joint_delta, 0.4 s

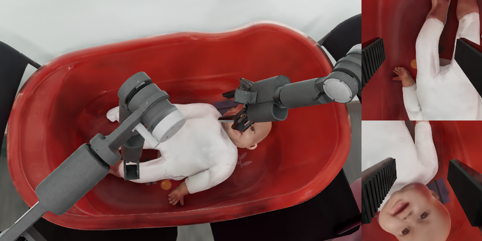R joints -47 70 44 -81 50 67 -36, 600 -95 194, 36 44 -83, 92 -32 23, 51. L joints -127 -103 144 -75 -18 112 -145, 506 145 188, 1 14 -99, 100 -3 1, 67. Camera 175 76 1104, 41 -6 -91, -15 -99 0

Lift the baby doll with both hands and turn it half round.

R497523498554518453418501 L496477515555508475468501
